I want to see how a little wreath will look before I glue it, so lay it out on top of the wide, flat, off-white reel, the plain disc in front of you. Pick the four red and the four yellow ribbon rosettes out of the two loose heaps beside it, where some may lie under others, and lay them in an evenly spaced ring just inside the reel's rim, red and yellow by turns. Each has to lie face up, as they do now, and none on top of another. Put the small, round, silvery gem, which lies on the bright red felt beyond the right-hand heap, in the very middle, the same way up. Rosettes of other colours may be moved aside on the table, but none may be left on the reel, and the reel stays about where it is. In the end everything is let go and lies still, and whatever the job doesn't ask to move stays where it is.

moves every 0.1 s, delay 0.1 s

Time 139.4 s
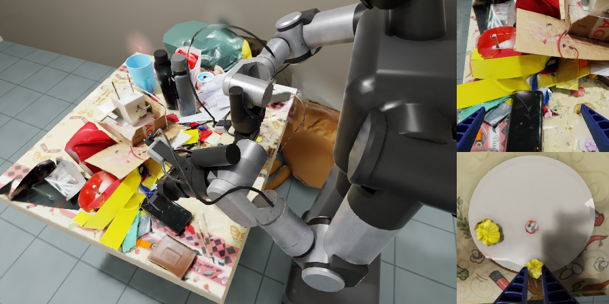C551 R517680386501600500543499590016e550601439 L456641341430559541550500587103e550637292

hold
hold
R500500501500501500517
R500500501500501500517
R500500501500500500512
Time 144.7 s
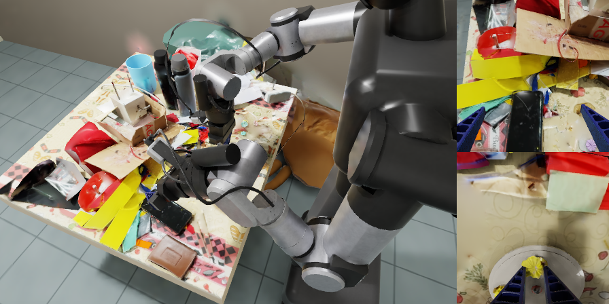C551 R497680394500600501544499590020e544596433 L456641341430559541550500587103e550637292

R500502500
hold
hold
hold
R500500500500500500514
R500500500500500500513
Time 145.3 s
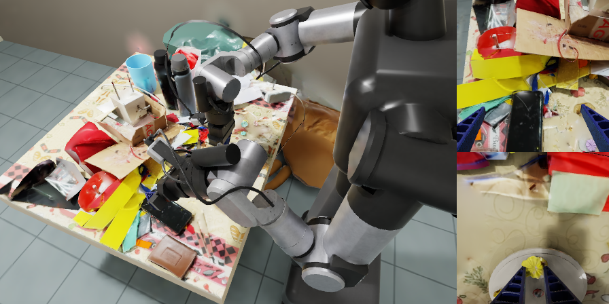C551 R497680394500600501544499590022e544596433 L456641341430559541550500587103e550637292

R500500500500500500508
hold
R500495501
R501490501500499500500
R503488508500491500500
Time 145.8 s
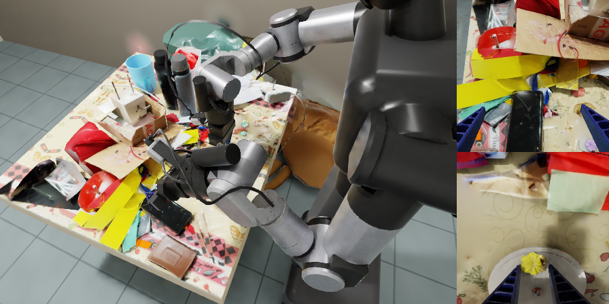C551 R498680394501600501543499590031e544596434 L456641341430559541550500587103e550637292

R507489515500484500500
R512494525500476500500
R516498529500469500500
R520500535500465500500
R521500537500461500500
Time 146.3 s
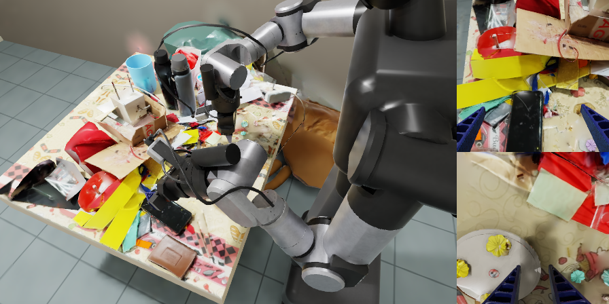C551 R503676405500600501502499600031e549593443 L456641341430559541550500587103e550637292

R522501538500461500500
R522501536500462500500e527497526
R520501533500466500500e526498522
R518501528500470500500
R512501520500479500500
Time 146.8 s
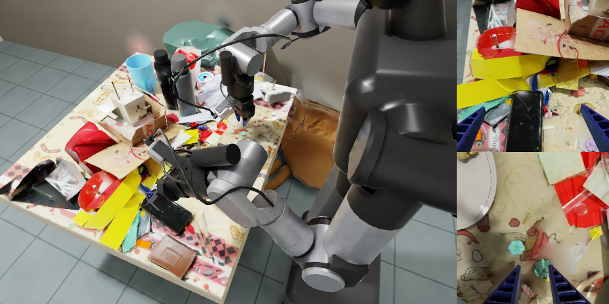C551 R513677423500600501437499577031e561589456 L456641341430559541550500587103e550637292

R509501513500487500500
R504500506500494500500
R502500502
hold
hold
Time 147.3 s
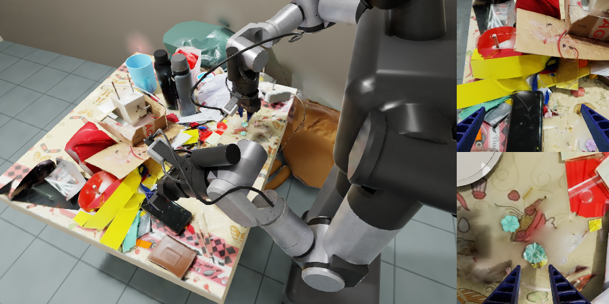C551 R516677428499600501425499566031e565588460 L456641341430559541550500587103e550637292

R500505500
R500511500
R501516501
R501517501
R501512500
R501507500
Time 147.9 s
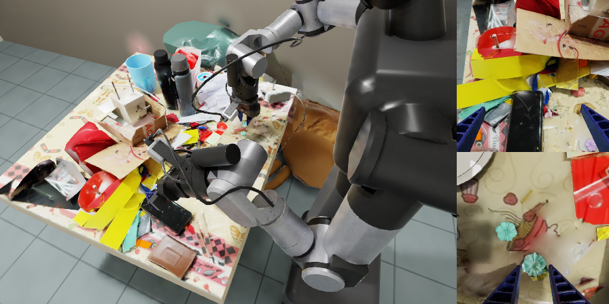C551 R515683428499600501424499566031e565590458 L456641341430559541550500587103e550637292

R500503501
hold
hold
hold
R500500500500500500478
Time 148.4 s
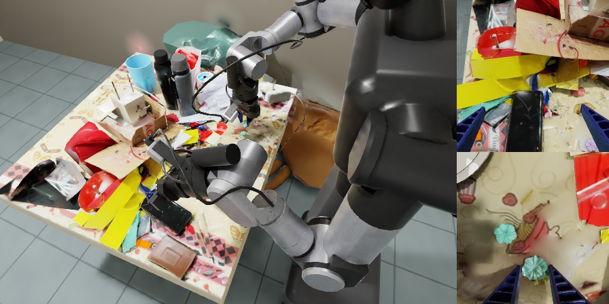C551 R516684428499600501425499566031e565591458 L456641341430559541550500587103e550637292

R500500500500500500478
R500500500500500500489
R500499500500500500492
R500497500500500500492
R500494500500500500492
R497490501
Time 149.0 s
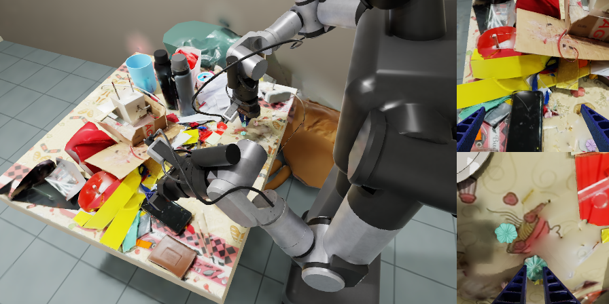C551 R516684428500600501425499566018e565591458 L456641341430559541550500587103e550637292

R494486502
R489488504
R485490506
R490494504
R496497501
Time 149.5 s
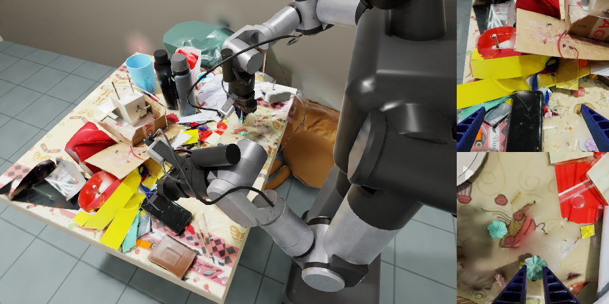C551 R512679430500600501424499565018e564589458 L456641341430559541550500587103e550637292

hold
hold
R496499500495500504490
R492499501490500509490
R491505505486501513490
R489509504482500516490
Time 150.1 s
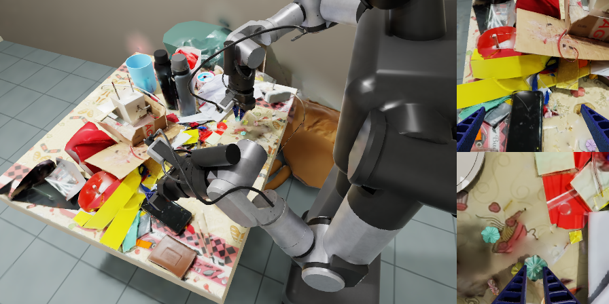C551 R509679430490599490424499565018e568588461 L456641341430559541550500587103e550637292

R494512505487501511490
R497513506492502506490
R498508502496500503490
R501505504
R500501502
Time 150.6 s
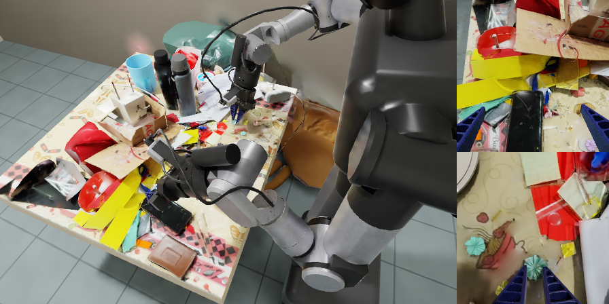C551 R506684431476593473424499565018e579591465 L456641341430559541550500587103e550637292

hold
hold
hold
R500500501500501500514
R500500501500501500513
R500500501500500500509
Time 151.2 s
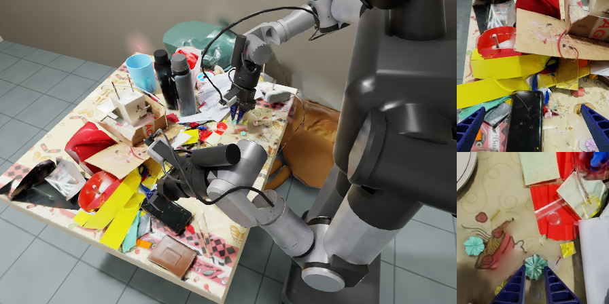C551 R506684431476593474425499566025e579590465 L456641341430559541550500587103e550637292

R500499500
R506487500504503495500
R513475500509506491500
R518478497514507487500
R526489497517510482500
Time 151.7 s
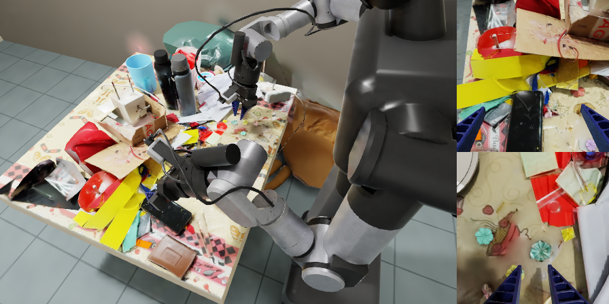C551 R510679432484597484430500572029e576588465 L456641341430559541550500587103e550637292

R518496495512506487500
R508500498507502494500
R504501500504502497500
hold
hold
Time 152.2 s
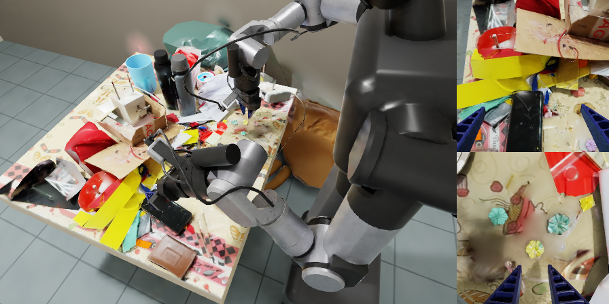C551 R517677432500600501437499578029e567587461 L456641341430559541550500587103e550637292

hold
hold
R499507499
R498513498
R500517498
R501518499
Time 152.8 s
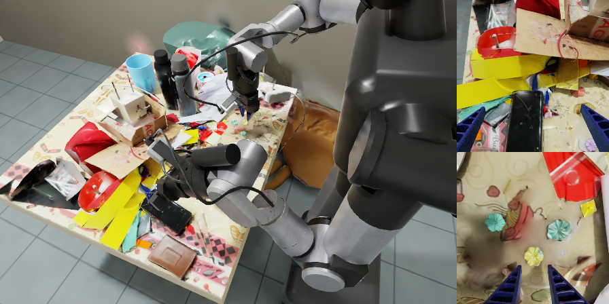C551 R516680431499600501437498578029e566589460 L456641341430559541550500587103e550637292

R502513500
R502508500
R500503500
R501502499
hold
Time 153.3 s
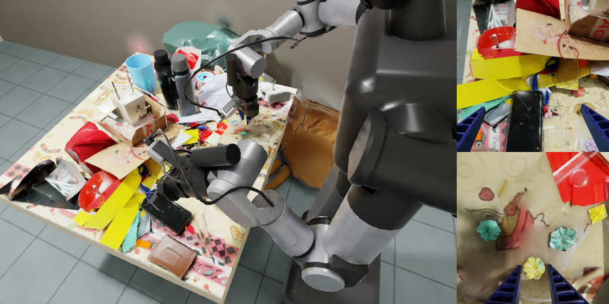C551 R516685431500600501437499578029e566591459 L456641341430559541550500587103e550637292

hold
R501500499499499500479
R501500499499499500479
R501500500500500500490
R500499500500500500494
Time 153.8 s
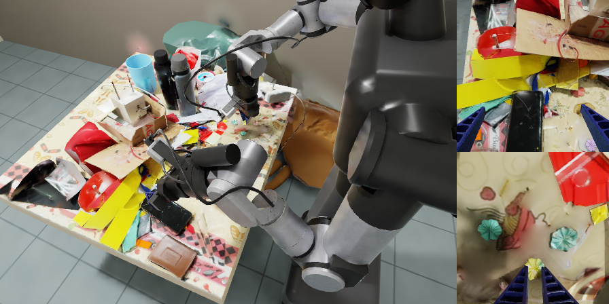C551 R517685431500600501437499578015e566591459 L456641341430559541550500587103e550637292

R500495500500500500494
R500491500500500500494
R498485497
R497481494
R495482487
